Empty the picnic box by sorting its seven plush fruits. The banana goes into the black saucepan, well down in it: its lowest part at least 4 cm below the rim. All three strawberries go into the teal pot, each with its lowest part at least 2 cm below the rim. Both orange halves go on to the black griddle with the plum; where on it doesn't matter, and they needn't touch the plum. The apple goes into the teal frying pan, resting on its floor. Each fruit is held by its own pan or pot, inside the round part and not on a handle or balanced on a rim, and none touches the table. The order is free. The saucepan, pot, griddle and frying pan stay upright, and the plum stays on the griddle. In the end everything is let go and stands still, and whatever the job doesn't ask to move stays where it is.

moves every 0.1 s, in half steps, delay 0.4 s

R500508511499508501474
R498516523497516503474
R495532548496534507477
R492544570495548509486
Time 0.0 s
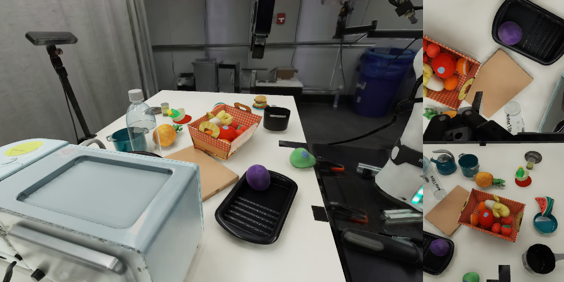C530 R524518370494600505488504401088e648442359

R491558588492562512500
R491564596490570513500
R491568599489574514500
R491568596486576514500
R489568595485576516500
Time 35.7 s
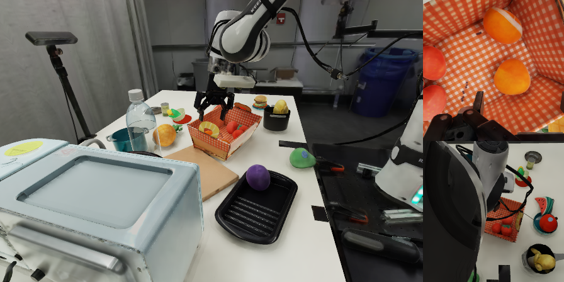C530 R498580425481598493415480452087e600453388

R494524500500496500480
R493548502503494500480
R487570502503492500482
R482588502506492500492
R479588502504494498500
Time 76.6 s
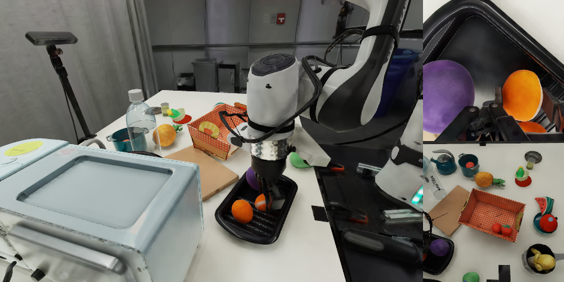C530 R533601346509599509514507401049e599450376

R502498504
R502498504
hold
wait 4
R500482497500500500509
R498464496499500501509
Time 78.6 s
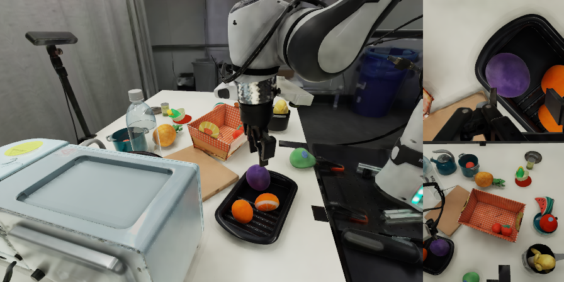C530 R530578367515598510527506404059e616444361

R475522683480464481500
R473532685480466481500
R473540685478466482500
R474552677478468482500
R476560667478470485500
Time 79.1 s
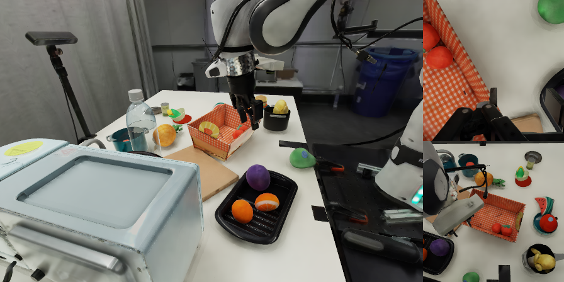C530 R529572402524597510546498411059e613445373

R480566631481478488500
R482570597486482492500
R487558557489488495500
R491544530493492496500
R493530516494494497500
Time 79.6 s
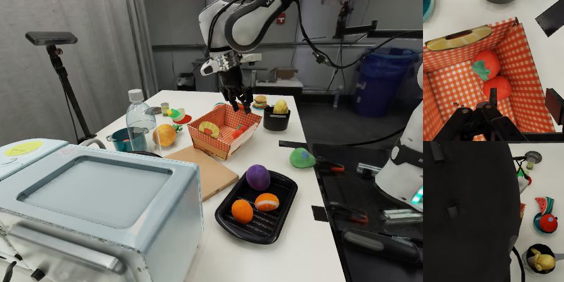C530 R527574434533594508561485422059e605453394

R496522513
R496520510
R497520509
R499522507
R499518504
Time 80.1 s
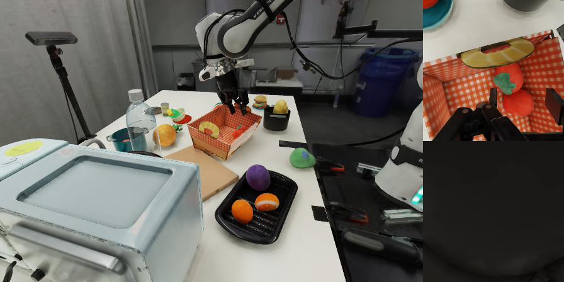C530 R525580443535594505564480426059e600459403

R497510503
R499502501
hold
R501494501
R504496501
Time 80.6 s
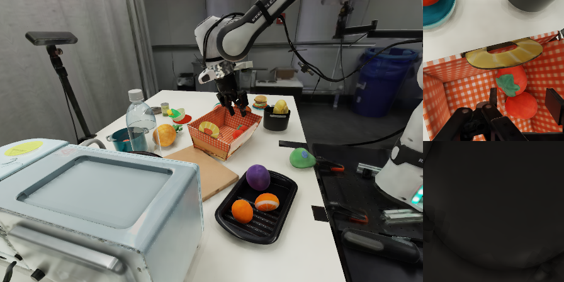C530 R525583444536593505565479427059e600461404

R506496500
R506498500
R504498498
R504498498
R504498498
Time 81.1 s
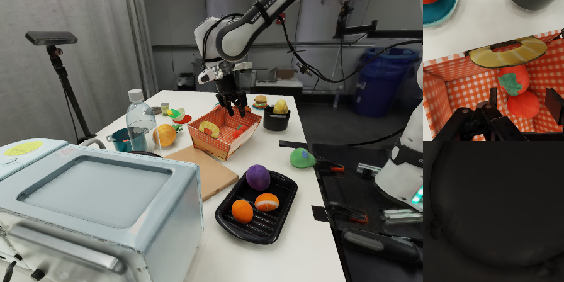C530 R524583444535594504565479427059e599462405

R504498498
R504498498
R504498498
R504498498
R504498498
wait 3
R506522500
R511546503
R516566504500500503500
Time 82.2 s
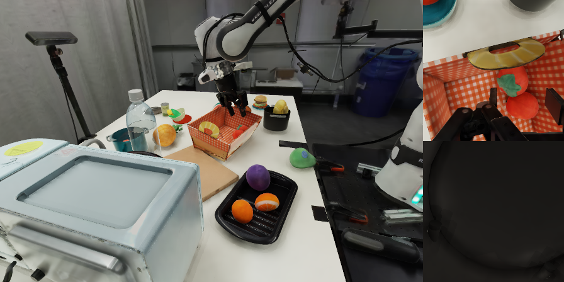C530 R525582444536593504565478427059e600461405

R516582507
R510582507500502506500
R506578506500504506500
R500564506500504506500
R494554506500504506500
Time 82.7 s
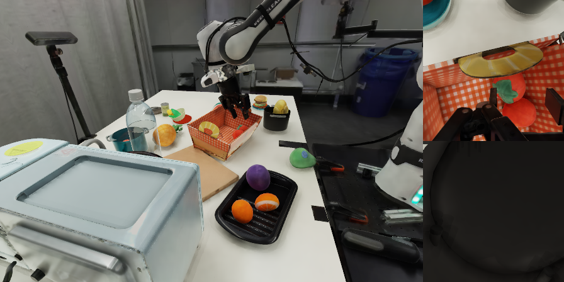C530 R528586444537593504566478428059e600461405

R490540504502506504500
R486528503502506504500
R483522503503506506500
R483520503503504506500
R483520503503504506500
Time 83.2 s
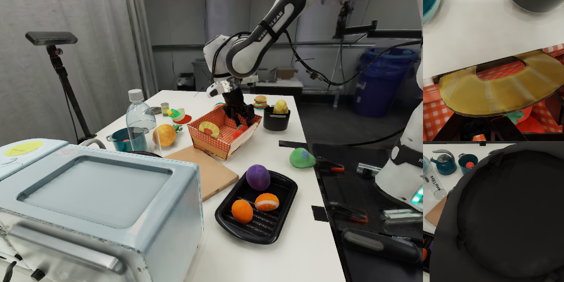C530 R532596444536593504566477429059e599463408

R485520505502504504500
R487518502
R490514502
R492508503
R493502504
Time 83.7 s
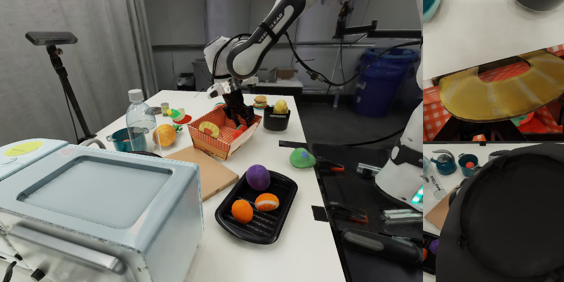C530 R532597444535593504566478428059e599464408

R493498504
R494496503
R497498500
hold
hold
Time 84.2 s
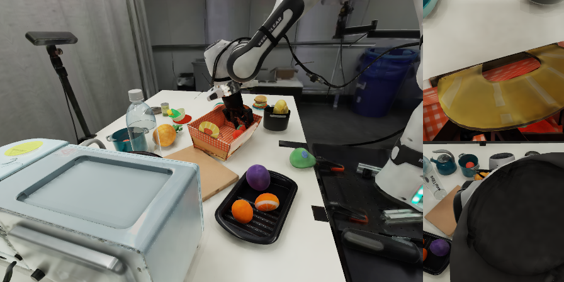C530 R531599444534594503565479427059e598465410

hold
hold
hold
R503498500
hold
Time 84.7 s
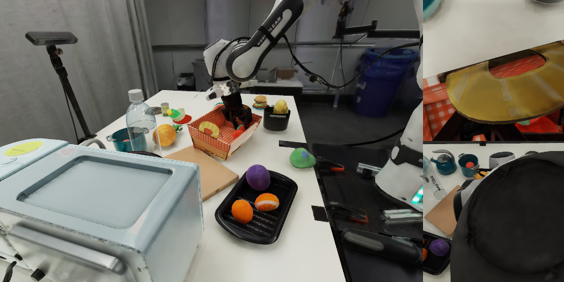C530 R530599444534594504566479427059e598466410

hold
hold
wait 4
R500498500500500500460
R500500500500500500460
R500500500500500500460
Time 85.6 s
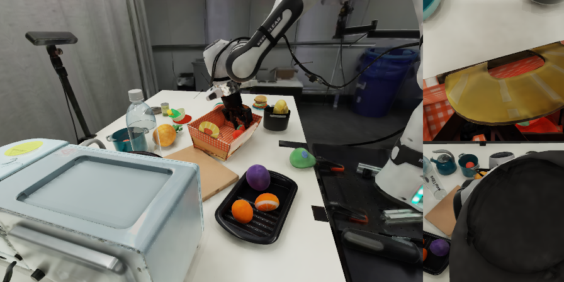C530 R530599445535594504565479427059e598466409

R500500500500500500460
R500500500500500500460
R500500500500500500460
R494486503500500500460
R486470506
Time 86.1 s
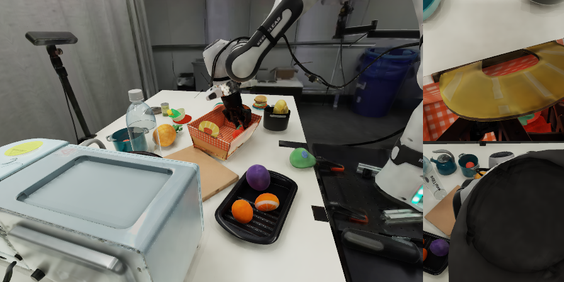C530 R530599444535594504565479427040e598466409

R469440512
R456412514
R434380514499502504490
R420356512497502506490
R394358501499508513490
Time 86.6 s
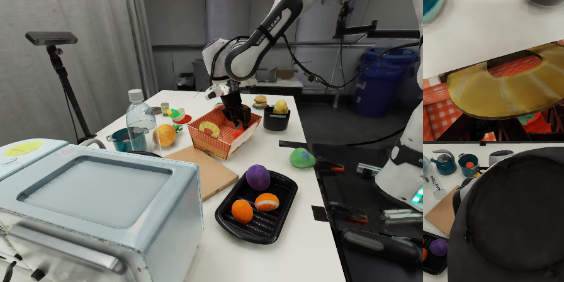C530 R529597445535594504565479427040e598465409

R372370489502514518490
R357400474503522525490
R345426463504532531490
R339456454502538535490
R335476453501542537490
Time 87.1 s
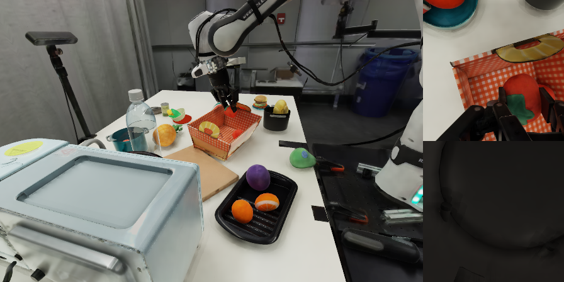C530 R515577449532595506564483425040e596464406

R329494453500544541490
R325506455498546545490
R325514455497546547490
R326518453494548547490
R329524450491548547490
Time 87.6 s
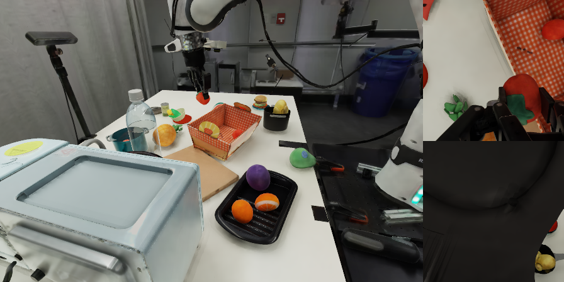C530 R488562441514599507551499414040e590467402

R329526450491548547490
R330534449488548547490
R333540449487546548490
R340552450484544546490
R349562455484542546490
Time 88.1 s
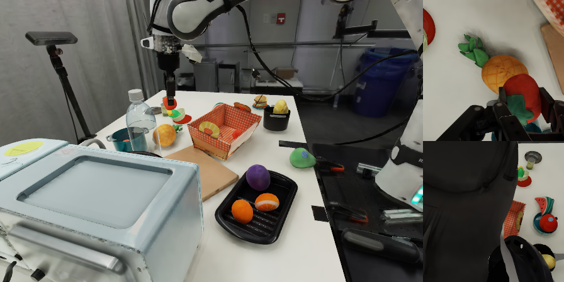C530 R458563431489599507524509403040e580475400

R383576472487532534490
R416586486489524526490
R451584503493516516490
R471576513496510513490
R483558517499506510490
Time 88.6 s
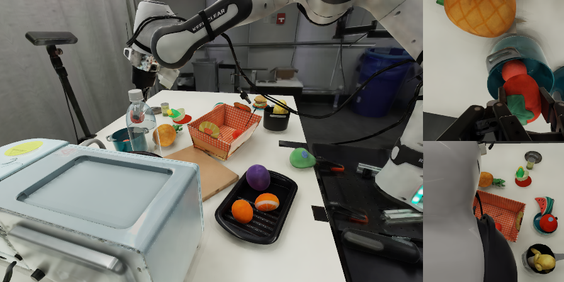C530 R431572419465593506497505400040e570487397

R488546516499506507490
R490534513500504506490
R490526510500504506490
R489516509500504506490
R489508509502504507490
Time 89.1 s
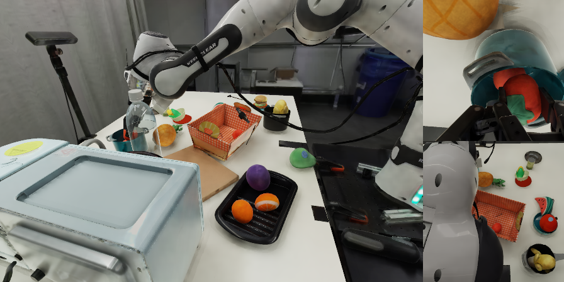C530 R425587417459591505490501401040e564498396

R489502509502504507490
R489500509500504506490
R492500509500504506490
R493500510
R495502509
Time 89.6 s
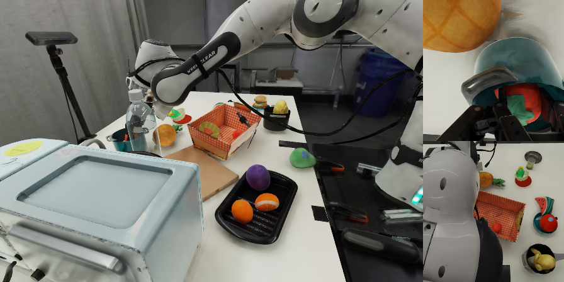C530 R424591417459591505489501401040e563501396

R497504506
hold
hold
hold
hold
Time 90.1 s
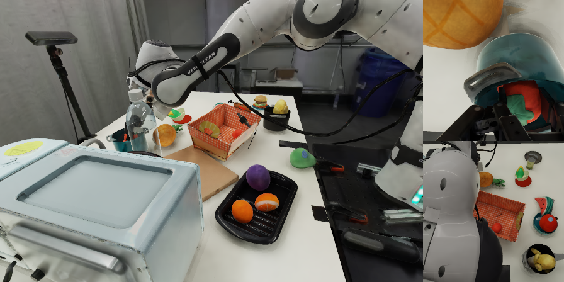C530 R423591418457590506488501401040e563501396

hold
R500498500501498499514
R500498500501498499513
R500498500501498499513
R501498499501500499508
hold
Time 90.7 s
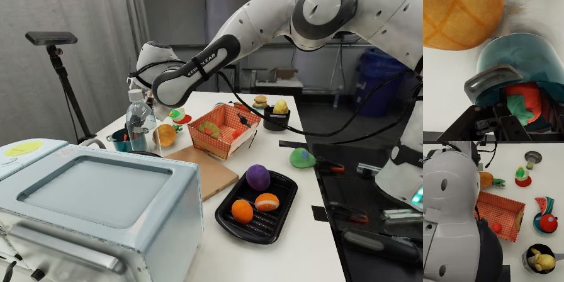C530 R423592419456590506487500401040e563502396

hold
hold
hold
hold
hold
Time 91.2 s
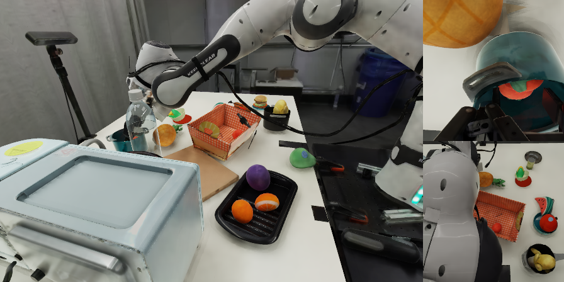C530 R423591418456590506488501401053e563502396

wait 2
R511484500
R518468498
R538438498
R561414494
R606398499497500492500
R646392501495502487500
R685410503493502482500
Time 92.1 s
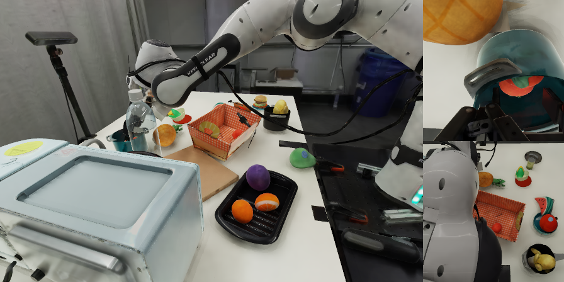C530 R423590418456589507487501401053e564499396

R712432501490504476500
R731462499489504473500
R736484499491502472500
R735502500491502472500
R731512502491502472500
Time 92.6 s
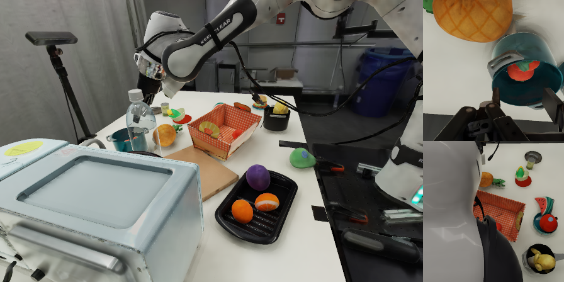C530 R436572422459591508485502401053e574481397

R724520503492502473500
R717524505492500473500
R710530506494500475500
R704534507494502475500
R690536507495502476500
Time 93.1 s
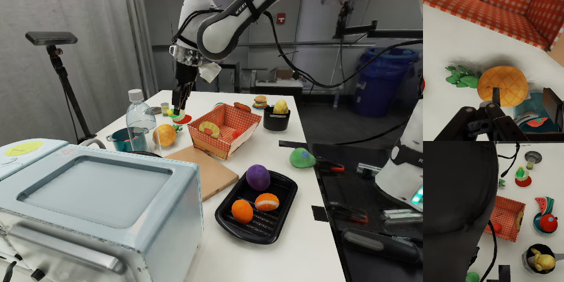C530 R472570427475597505478500402053e592461395

R678538507494502478500
R643530504495500482500
R610522500495498487500
R568510493497496494500
R539500488
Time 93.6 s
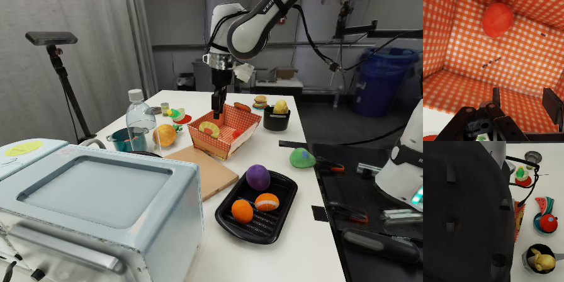C530 R507578432493600503473501404053e604452391

R519494485499494501500
R512492487497494503500
R510492487497494503500
R508494488497494503500
R507494490497494503500
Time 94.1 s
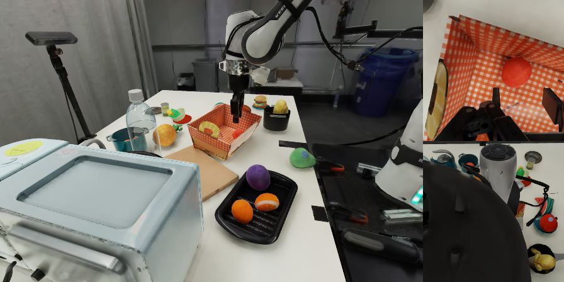C530 R523583434502600502471503404053e608449388

R504496493
R501498496
hold
R497502500
R496502502
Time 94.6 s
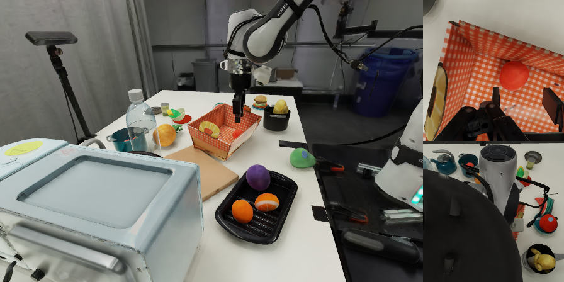C530 R524582433501600501473502404053e609449387

R494502503
R494502503
R496502502
R497502500
hold
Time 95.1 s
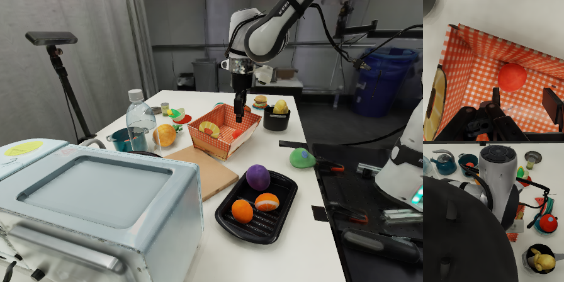C530 R525581433501600501474501403053e610448386

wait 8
R499526501
R499548504
R500570506
R502584510
R500578511
R499568510
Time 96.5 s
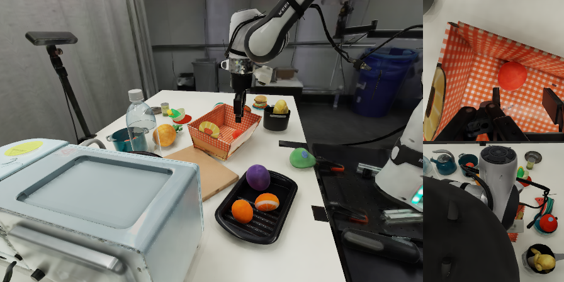C530 R524582433500600501474501403053e609449387

R496552507504504496500
R494538506506504497500
R493522507506502497500
R492510509506502497500
R493502510506502497500
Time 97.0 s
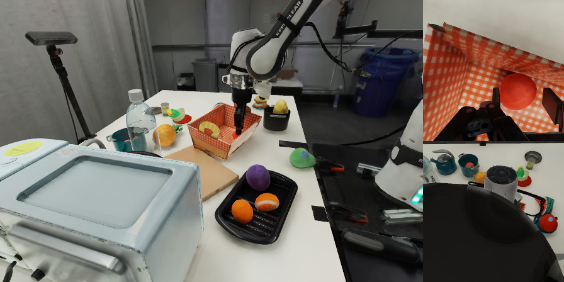C530 R525595433499600499474499403053e605453394

R493500513506502497500
R495500511506502497500
R495500511506502497500
R496500507
R496502504
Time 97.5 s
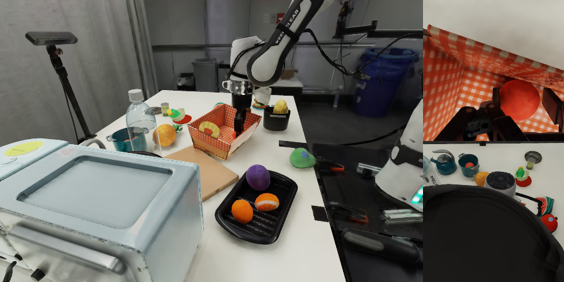C530 R525599432499600499474499403053e603455396

hold
hold
hold
hold
R504498498
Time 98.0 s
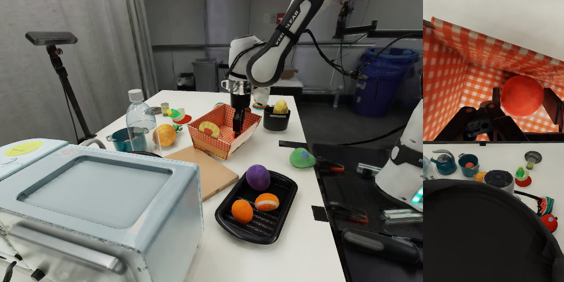C530 R524599434500600501473501404053e602455396

R504498498
R503498497
R503498497
hold
hold
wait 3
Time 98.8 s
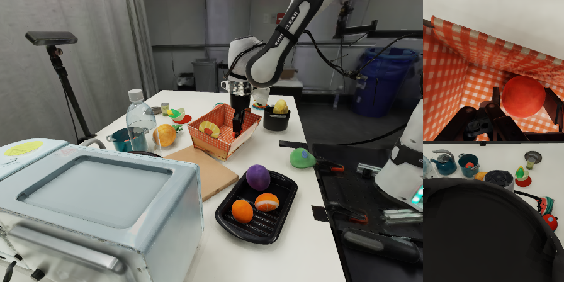C530 R524600434501600501473501404053e602455397

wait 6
R501498501500500500460
R501498501500500500460
R501498501500500500460
R501498501500500500460
R501498501500500500465
R501500501500500500465
R501500501500500500465
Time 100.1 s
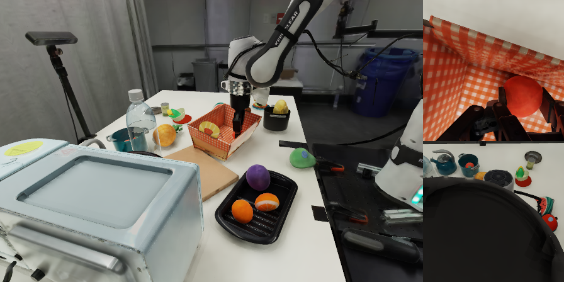C530 R524599434501600501473501404038e602455396

R500484500
R500466500
R491432497499500501490
R483402495499498504490
R449378490499494510490
R420364485499490516490
R386376480500486520490
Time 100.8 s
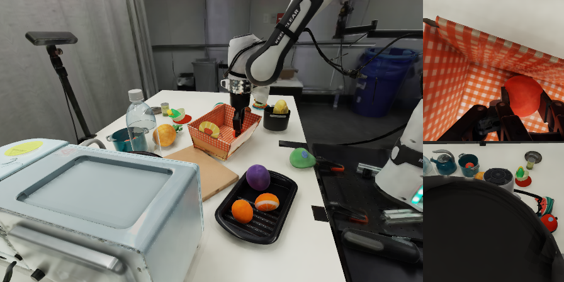C530 R524597434501600502473502404035e603454395

R362396476501484523490
R344424475499482524490
R330446473498482526490
R318470473496482527490
R308486475496482530490
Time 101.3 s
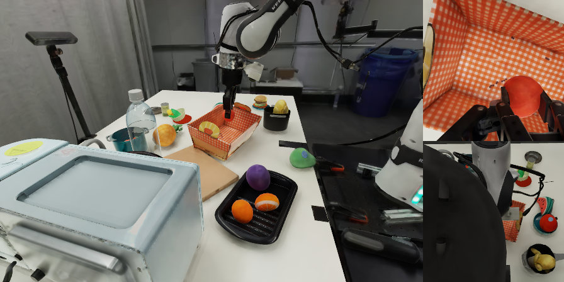C530 R511575432494600504476502403035e607449387

R300502481498482531490
R293514485502480532490
R290524488504480531490
R288532491505482532490
R288544491506484531490
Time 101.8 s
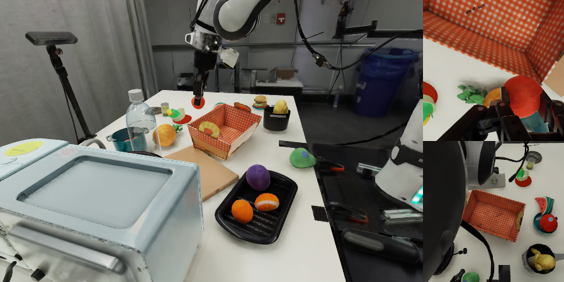C530 R483561425478597504486501401035e601453388

R286554492508486532490
R293574493508488530490
R299588493508488530490
R336608498506492522490
R371622504506494517490
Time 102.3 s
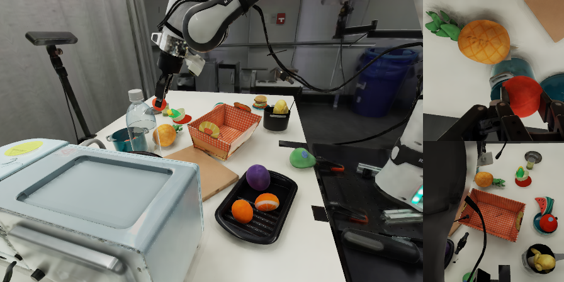C530 R450561420461592504497503400035e585466394

R410620511506496514490
R432608513506496511490
R451588514506496508490
R461572512506498508490
R468558508506498508490
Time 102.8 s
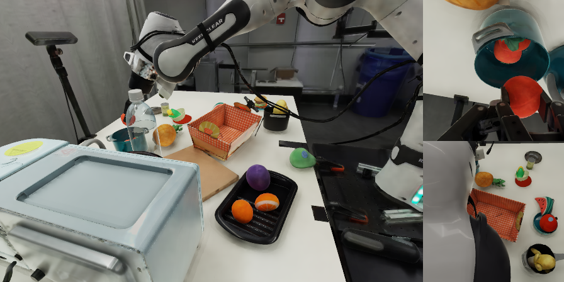C530 R424574416451587503502504400035e568488396

R472550506507496507490
R477540503506496506490
R482532505506496506490
R485528505506496506490
R487526505506496506490
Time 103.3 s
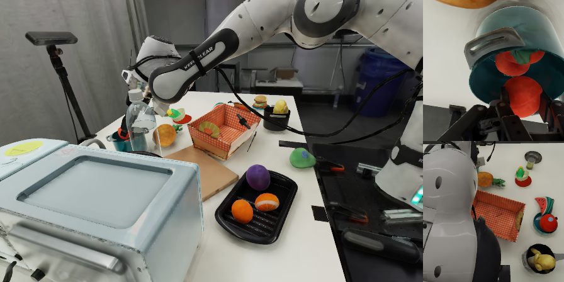C530 R419586417449586503502504400035e563501395

R487526505507496504490
R489526503506496503490
R490526502504498504490
R490518502
R494510503
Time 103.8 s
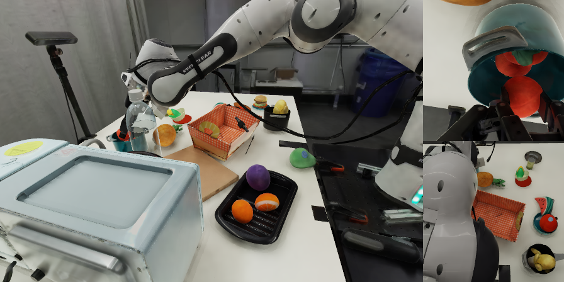C530 R417587417448586503502505400035e562503395

hold
R500496503
R501494501
R503498500
R504500498
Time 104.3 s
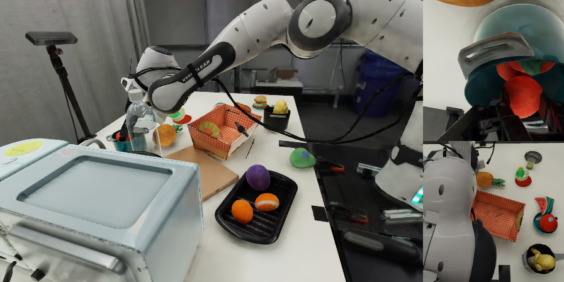C530 R416591417447584504503507400035e561507394

R506500497
R506500497
R506500497
R506500497
R506500497
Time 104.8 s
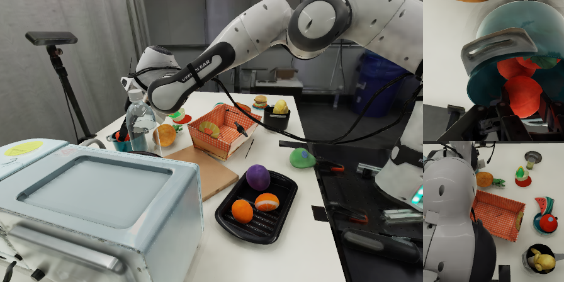C530 R415590418446584505503507400035e561507394

R506500497
R506500497
R504500498
R504500498
R504498498
R504498498
R504498498500500497515
R504498501500500497515
R504498501499500499515
R503498500500500500510
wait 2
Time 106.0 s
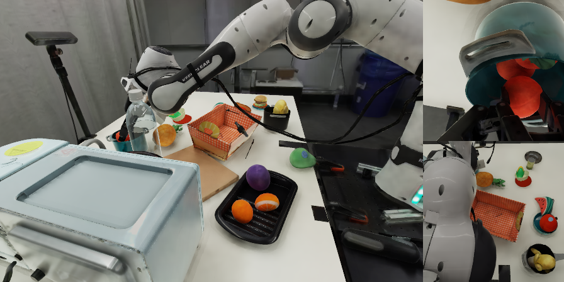C530 R416591417447584504503507400037e561507394

hold
R499500504
hold
hold
hold
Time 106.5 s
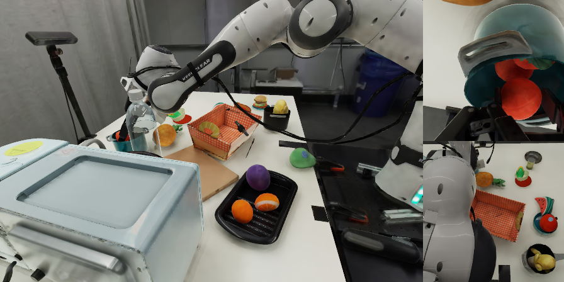C530 R416590417447585504504507400050e561506394

R508486500
R516470498
R534438496
R548408493
R549378492
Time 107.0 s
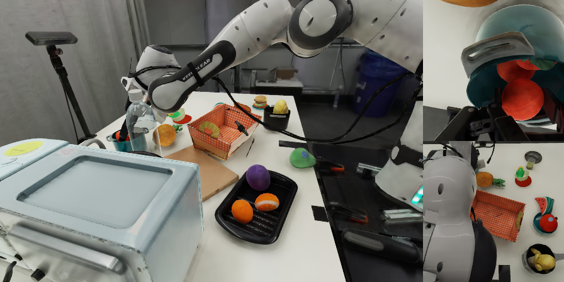C530 R416590418447585504503507400050e561505394

R548356488
R531374485
R517402483
R508448483496500496500
R504482484494500497500
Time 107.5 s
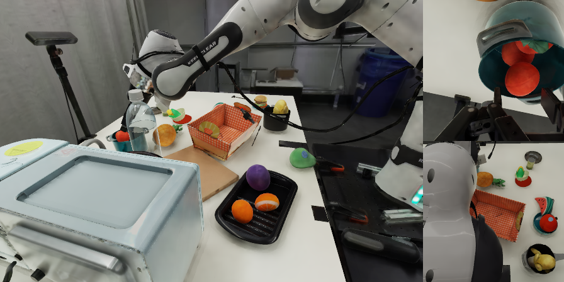C530 R420577419446584506503509400050e565494395

R501502487494500497500
R500508489493500499500
R497504492493500499500
R494500492494500500500
R494500492
